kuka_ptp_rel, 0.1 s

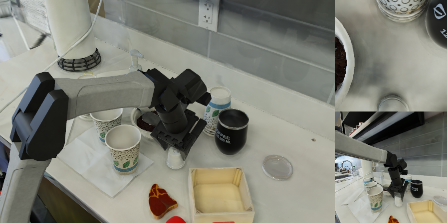R joints -5 118 103 -51 -8 -16, 452 -26 44, 39 10 -91, 23 -97 -1, 60. Camera 41 -487 696, 50 59 -64, 77 -64 0

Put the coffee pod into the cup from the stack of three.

PTP_REL {A1 0.05, A2 0.02, A3 0.01, A4 0.02, A5 0.03, A6 0.04}
GRIP(60.0)
